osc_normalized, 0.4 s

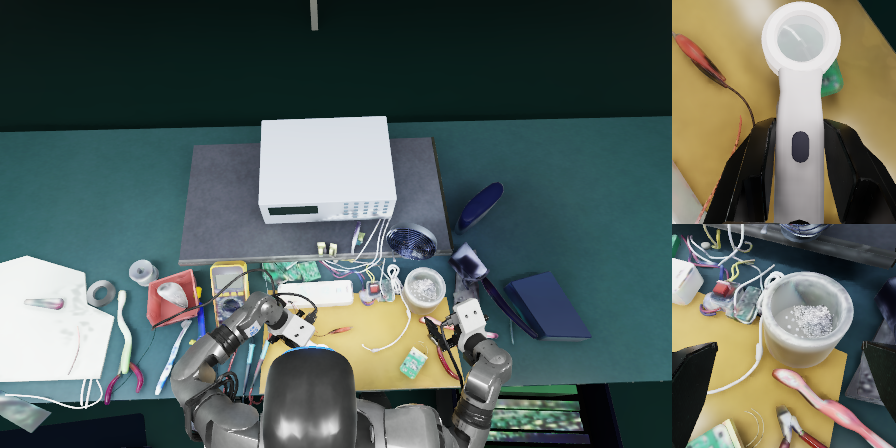R 228 -272 153, 74 34 -58, 37 -93 -6, 82. L 196 50 58, -33 -46 -82, -82 57 1, 26. Camera 22 -18 1067, 43 -2 -90, -4 -100 0

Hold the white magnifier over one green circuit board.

[0.000, 0.000, 0.000, 0.000, 0.000, 0.000, -1.00, 0.241, -0.063, 0.078, -0.004, -0.003, 0.275, 1.00]
